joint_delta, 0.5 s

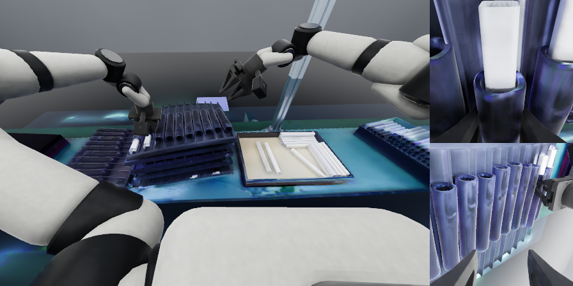R joints -75 32 -53 -73 -18 -72 -39, 497 21 380, -7 71 -70, -19 68 71, 39. L joints 36 137 55 -100 0 -61 -62, 485 324 230, 4 20 -98, -17 97 19, 29. Torso joints 685. Base. Camera 62 59 597, 69 0 -72, 0 -100 0

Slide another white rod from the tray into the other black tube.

R500500500499500500499501 L500500502500495499503515 B500500500
